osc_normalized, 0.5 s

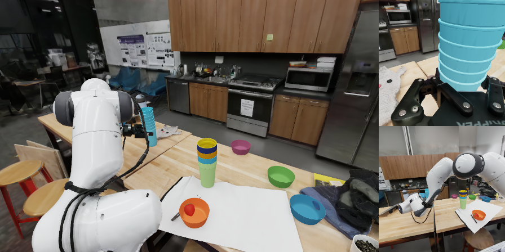R 568 400 169, 73 -65 -23, -66 -75 0, 71. Camera -122 -317 655, 76 49 -43, 52 -85 -5

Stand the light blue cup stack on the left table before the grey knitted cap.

[0.005, 0.383, -0.131, 0.007, -0.004, 0.200, 0.30]
